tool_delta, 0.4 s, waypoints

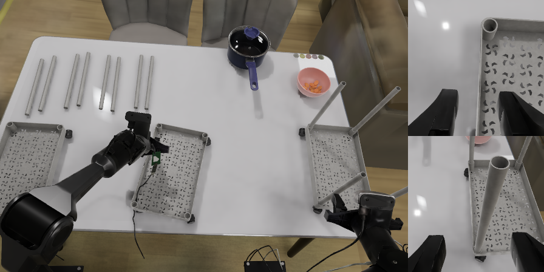R 400 666 203, 11 62 78, 99 -6 -9, 50. L -112 816 415, 7 86 51, 98 2 -17, 30. Camera 919, 7 88 48, 100 -8 0

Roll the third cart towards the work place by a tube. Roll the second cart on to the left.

R511511506502506507501 L488505509500496502499
